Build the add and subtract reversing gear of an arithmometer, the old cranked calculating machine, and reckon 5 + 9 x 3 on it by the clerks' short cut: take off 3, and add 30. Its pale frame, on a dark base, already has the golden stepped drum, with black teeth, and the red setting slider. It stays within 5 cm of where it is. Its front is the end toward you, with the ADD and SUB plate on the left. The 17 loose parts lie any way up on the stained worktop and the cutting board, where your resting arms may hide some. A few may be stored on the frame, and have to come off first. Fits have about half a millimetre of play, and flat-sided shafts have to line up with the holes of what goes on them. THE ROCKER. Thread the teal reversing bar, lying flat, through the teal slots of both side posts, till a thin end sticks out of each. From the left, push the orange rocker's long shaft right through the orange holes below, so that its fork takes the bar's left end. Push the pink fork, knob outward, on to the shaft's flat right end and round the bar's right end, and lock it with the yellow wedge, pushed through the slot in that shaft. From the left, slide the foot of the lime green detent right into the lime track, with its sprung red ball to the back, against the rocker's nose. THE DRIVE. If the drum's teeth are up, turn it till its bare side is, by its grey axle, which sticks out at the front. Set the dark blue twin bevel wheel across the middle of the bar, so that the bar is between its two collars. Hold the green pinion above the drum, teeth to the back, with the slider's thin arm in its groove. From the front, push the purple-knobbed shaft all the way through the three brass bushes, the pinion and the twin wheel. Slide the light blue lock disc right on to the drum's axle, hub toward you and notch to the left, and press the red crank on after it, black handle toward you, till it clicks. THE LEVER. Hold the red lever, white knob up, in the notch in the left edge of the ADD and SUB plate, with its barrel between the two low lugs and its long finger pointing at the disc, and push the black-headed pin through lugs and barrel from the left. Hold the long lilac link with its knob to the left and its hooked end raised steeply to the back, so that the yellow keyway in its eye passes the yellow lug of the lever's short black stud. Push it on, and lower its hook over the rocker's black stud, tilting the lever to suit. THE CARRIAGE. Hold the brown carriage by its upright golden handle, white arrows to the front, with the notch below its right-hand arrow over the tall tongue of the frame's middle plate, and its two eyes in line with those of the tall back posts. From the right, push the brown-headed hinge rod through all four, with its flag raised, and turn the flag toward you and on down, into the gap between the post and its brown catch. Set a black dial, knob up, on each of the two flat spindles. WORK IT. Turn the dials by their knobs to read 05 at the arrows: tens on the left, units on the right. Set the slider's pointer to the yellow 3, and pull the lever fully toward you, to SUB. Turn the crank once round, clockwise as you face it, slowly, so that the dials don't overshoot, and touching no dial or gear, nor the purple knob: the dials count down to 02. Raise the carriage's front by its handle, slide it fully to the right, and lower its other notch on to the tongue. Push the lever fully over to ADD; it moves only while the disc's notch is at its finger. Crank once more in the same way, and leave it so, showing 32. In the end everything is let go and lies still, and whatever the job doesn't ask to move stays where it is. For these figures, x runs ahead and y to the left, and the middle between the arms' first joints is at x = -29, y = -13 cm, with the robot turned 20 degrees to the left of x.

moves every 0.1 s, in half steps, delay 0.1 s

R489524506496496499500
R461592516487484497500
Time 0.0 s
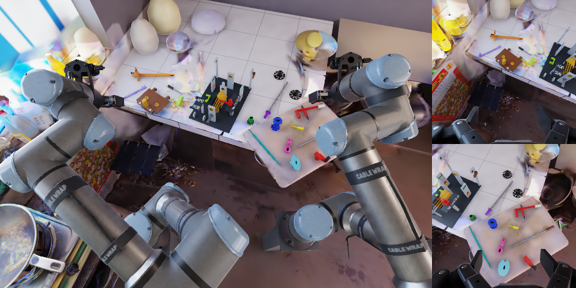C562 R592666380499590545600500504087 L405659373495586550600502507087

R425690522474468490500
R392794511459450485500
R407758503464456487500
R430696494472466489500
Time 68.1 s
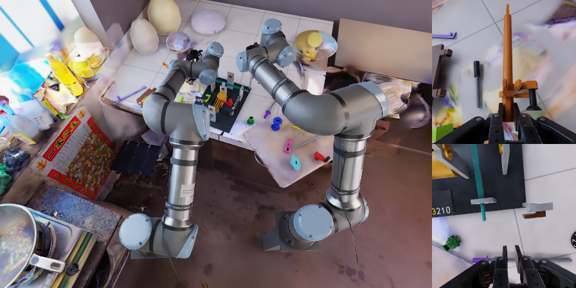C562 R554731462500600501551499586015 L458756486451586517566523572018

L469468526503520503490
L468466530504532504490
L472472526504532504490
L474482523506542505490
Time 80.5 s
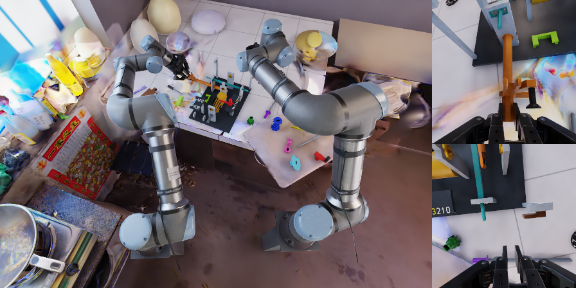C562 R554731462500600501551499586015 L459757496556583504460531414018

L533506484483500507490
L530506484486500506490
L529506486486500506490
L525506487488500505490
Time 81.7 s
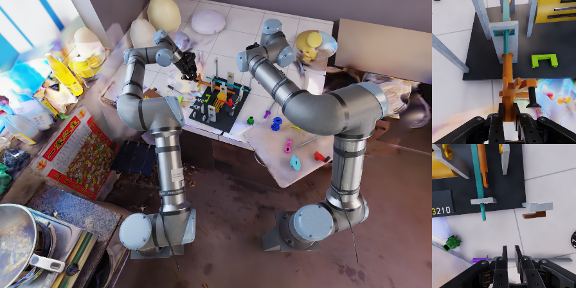C562 R554731462500600501551499586015 L468757491549586490458514410018

L514506494492500503490
L514506494493500502490
L511506494495500503490
L510504495
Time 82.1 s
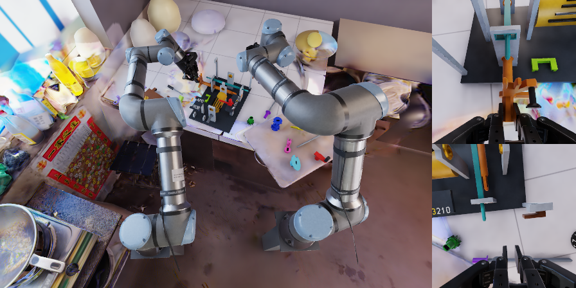C562 R554731462500600501551499586015 L470757490548587488458510410018

L508504497
L507506495496500502490
L507506495
L507506495496500502490
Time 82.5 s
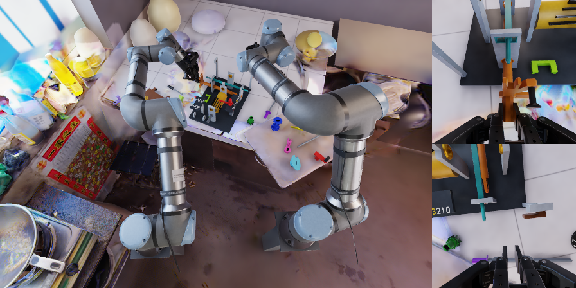C562 R554731462500600501551499586015 L471757490548587487458509410018

L508506497
L508506497496500502490
L508506497495500503490
L507506495
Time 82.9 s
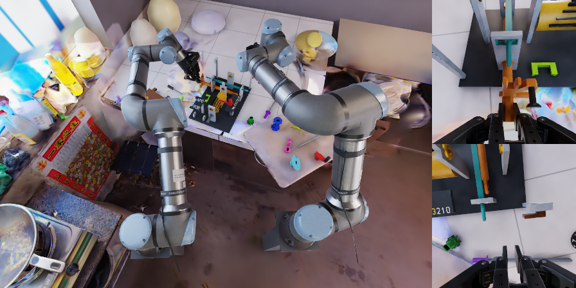C562 R554731462500600501551499586015 L472757489547587486458508409018

L507506495
L507506495494500500490
L505506497
L504506498
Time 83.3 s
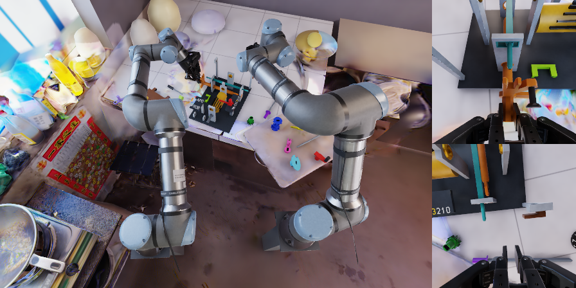C562 R554731462500600501551499586015 L473757489546587484458506409018

L504506498
L501506499
L501506499
L501504499
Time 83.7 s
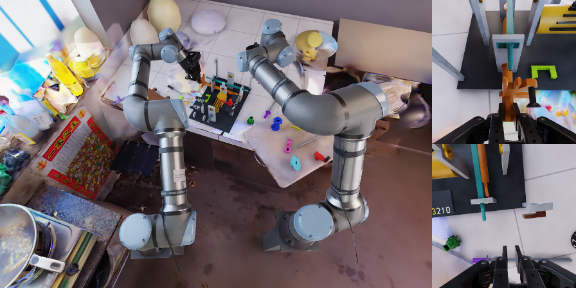C562 R554731462500600501551499586015 L473757489546587483458505409018

L500504500
hold
hold
hold
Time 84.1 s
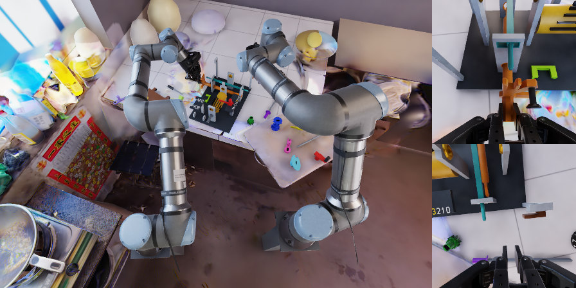C562 R554731462500600501551499586015 L473757489547587483458504409018

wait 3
L504498498
L508498497
L512498495
L514498494
L514494494
L512494495
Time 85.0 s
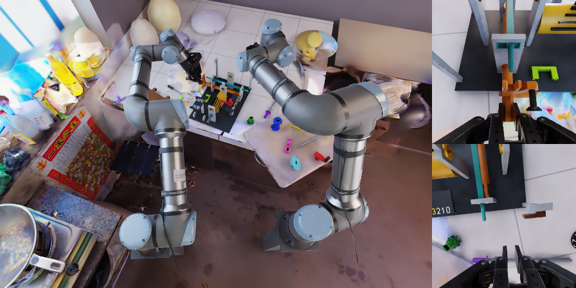C562 R554731462500600501551499586015 L474758488546587483458504409018

L512494495
L512494495
L512494495
L514494494
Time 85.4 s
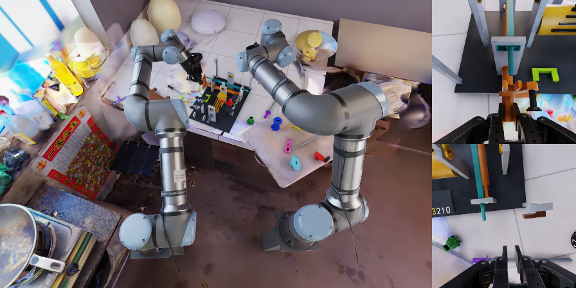C562 R554731462500600501551499586015 L475758488546587483458504409018

L515494495
L517494493
L517494493
L518494492
